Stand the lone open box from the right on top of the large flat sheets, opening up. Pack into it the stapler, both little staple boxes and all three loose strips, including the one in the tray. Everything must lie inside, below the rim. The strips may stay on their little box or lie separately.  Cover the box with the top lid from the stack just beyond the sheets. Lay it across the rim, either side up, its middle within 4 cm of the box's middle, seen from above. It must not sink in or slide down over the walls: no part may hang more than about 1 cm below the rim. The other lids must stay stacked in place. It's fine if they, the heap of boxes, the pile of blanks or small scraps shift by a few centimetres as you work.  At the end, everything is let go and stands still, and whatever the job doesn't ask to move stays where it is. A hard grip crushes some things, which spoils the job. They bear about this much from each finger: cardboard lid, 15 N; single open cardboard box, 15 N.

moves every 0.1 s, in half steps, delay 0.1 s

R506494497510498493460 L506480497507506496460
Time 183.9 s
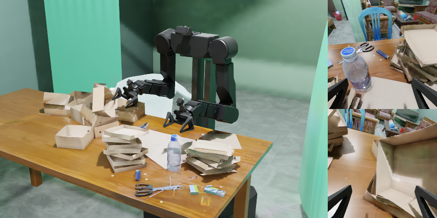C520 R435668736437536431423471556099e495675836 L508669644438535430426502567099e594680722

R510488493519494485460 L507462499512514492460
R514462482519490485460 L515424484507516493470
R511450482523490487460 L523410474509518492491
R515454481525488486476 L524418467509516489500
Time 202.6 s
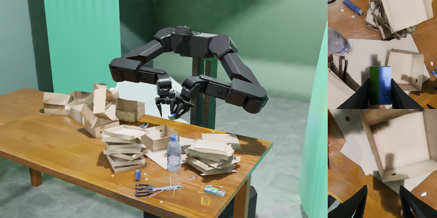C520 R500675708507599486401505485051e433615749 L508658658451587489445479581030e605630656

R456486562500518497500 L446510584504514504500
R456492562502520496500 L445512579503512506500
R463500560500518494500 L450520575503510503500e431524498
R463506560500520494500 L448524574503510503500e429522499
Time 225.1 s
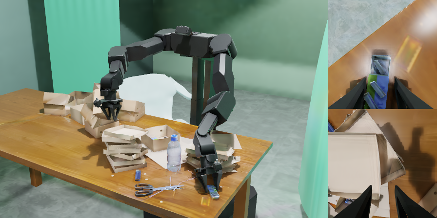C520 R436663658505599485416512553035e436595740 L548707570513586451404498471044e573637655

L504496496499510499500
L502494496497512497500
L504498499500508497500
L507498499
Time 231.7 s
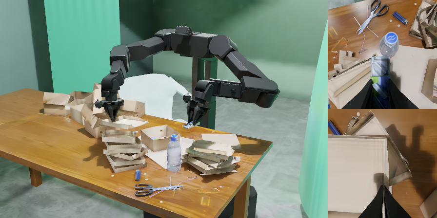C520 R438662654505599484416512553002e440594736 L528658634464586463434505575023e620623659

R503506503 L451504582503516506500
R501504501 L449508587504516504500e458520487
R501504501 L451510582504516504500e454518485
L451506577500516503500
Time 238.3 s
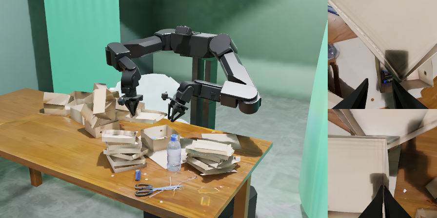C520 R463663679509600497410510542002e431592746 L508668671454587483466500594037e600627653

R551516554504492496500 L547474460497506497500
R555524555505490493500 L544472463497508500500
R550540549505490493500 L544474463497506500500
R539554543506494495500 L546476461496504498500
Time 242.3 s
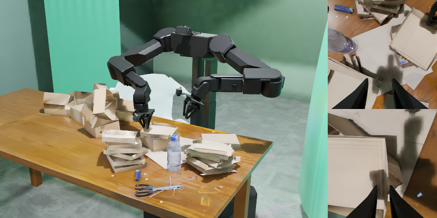C520 R476688693513599503408511537019e431611749 L524660660454588490479500598037e623608656

R494422497493496504500
R494422511486490505500
R493432531483486508500
R493438546480482510500
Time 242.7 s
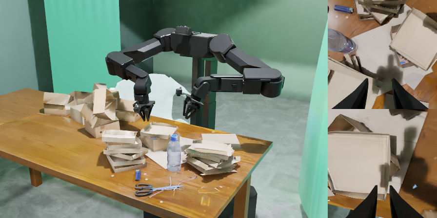C520 R475675695510599497406511532019e428605752 L524660660454588490479500598037e623608656

R498438545477480510500
R499444544478480509500e471476548
R499452541481482509500e475480544
R501472528491490502500
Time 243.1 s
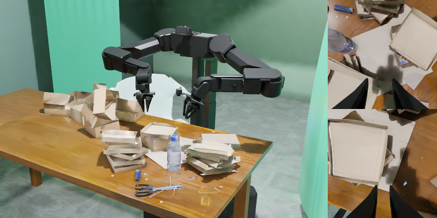C520 R474666702505598483402508519019e423601759 L524660660454588490479500598037e623608656

R501484513
R494490500
R494490500
R494490500
R494490500
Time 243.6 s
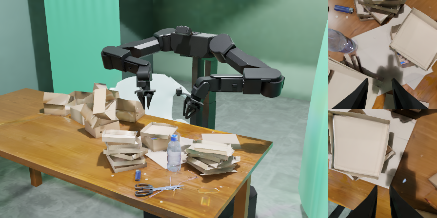C520 R475665704505598482402508517019e422600762 L524660660454588490479500598037e623608656

R494492500
R496496501
hold
hold
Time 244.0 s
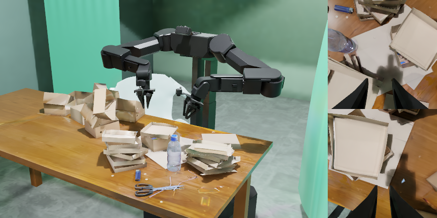C520 R474664703504598481402508517019e422599762 L524660660454588490479500598037e623608656

hold
hold
hold
hold
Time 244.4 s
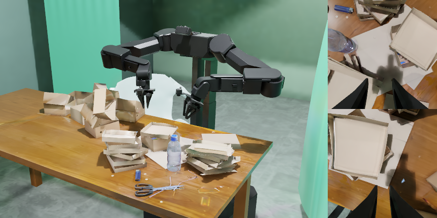C520 R474664703504598481402508517019e422599762 L524660660454588490479500598037e623608656

hold
hold
hold
hold
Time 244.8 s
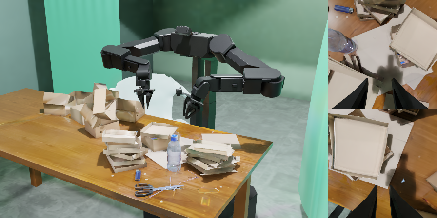C520 R474664703504598481402508517019e422599762 L524660660454588490479500598037e623608656

hold
hold
hold
hold
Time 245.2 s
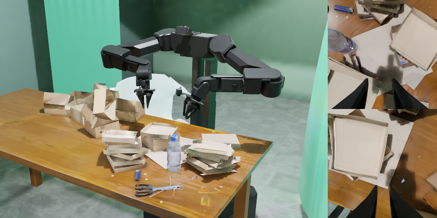C520 R474664703504598481402508517019e422599762 L524660660454588490479500598037e623608656

done
